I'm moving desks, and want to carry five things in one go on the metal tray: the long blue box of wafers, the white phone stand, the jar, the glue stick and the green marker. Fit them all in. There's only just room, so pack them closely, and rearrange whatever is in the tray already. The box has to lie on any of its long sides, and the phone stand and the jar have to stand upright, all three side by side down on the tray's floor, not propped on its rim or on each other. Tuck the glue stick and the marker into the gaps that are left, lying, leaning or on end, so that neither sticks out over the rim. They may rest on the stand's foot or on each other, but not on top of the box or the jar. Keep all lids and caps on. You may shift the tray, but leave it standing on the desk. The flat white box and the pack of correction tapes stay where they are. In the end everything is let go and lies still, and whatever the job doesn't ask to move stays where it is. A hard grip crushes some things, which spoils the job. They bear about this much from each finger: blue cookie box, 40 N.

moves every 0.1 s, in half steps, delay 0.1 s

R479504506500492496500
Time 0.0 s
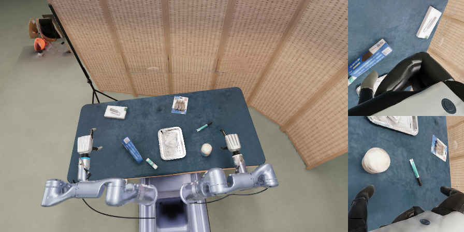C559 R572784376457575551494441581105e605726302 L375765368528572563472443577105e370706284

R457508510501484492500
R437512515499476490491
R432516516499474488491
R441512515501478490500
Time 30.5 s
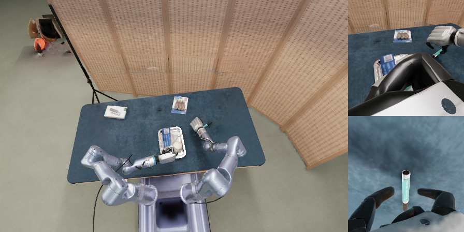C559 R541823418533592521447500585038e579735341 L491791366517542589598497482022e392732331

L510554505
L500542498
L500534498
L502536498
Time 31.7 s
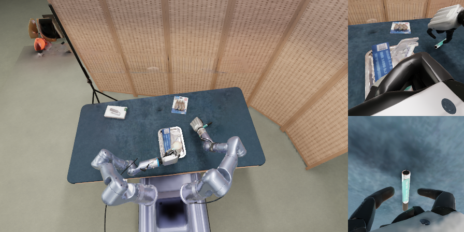C559 R541823418533592521447500585038e579735341 L493808367517542589598497482022e399744331

L500514498
L500508498
L500504496
hold
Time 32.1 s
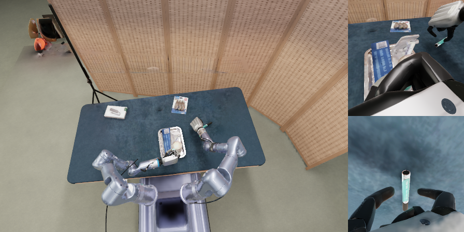C559 R541823418533592521447500585038e579735341 L493810367517542589598497482022e400745331

hold
hold
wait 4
L498504504
L496510506
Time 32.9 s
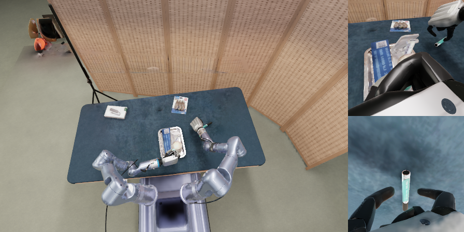C559 R541823418533592521447500585038e579735341 L493810367518542589598497482022e400746331

L495512508
L500512502
L502512500
L502508498
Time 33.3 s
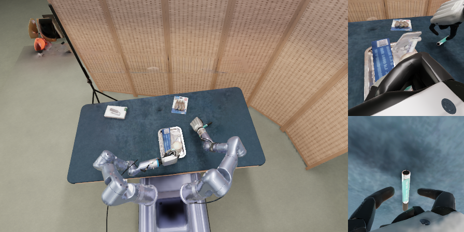C559 R541823418533592521447500585038e579735341 L492813367517542589598497482022e401747331

hold
hold
hold
hold
R502520502500500498500 L498502500500500500521
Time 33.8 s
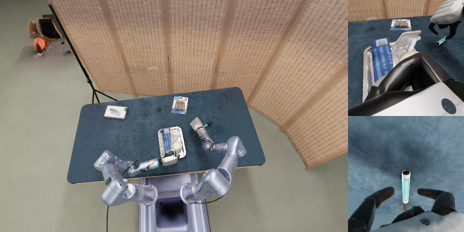C559 R541823418533592521447500585038e579736341 L492813367518542589598497482022e402747331

R502540502 L500502500500500500521
R502546498500502496500 L500502500500500500511
R500540498 L500500500500500500505
R498526500 L500476500
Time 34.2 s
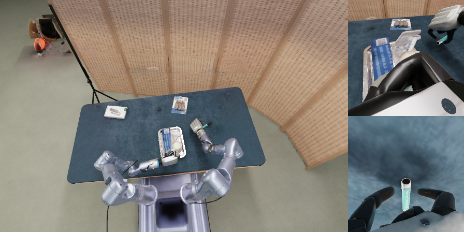C559 R541830418535591521447500585038e577740340 L492813367518542589598497482032e401747331

R502514502 L500452500
R502506500500500500471 L490436499
R502504500500500500471 L481432492
R500500500 L500500500
